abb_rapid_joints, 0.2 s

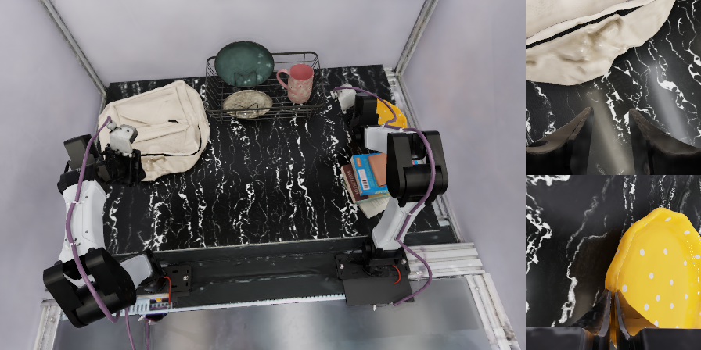R joints -1 103 54 13 5 -32, 464 -346 70, 81 -10 -58, 24 -85 47, 3. L joints 19 64 48 -37 27 30, 279 341 147, 67 -25 -70, -35 -94 0, 33. Camera -188 -5 932, 48 -1 -88, -7 -100 -2
T_ROB_R: MoveAbsJ [-1.2,103.3,54.4,12.7,4.9,-31.9], vmax, fine, tool0;
T_ROB_R: g_MoveTo 2.8;
T_ROB_L: MoveAbsJ [18.7,63.9,48.3,-36.7,26.8,30.1], vmax, fine, tool0;
T_ROB_L: g_MoveTo 33.2;

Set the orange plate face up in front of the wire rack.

T_ROB_R: MoveAbsJ [-0.4,99.2,55.1,7.9,4.9,-32.1], vmax, fine, tool0;
T_ROB_R: g_MoveTo 0.0;
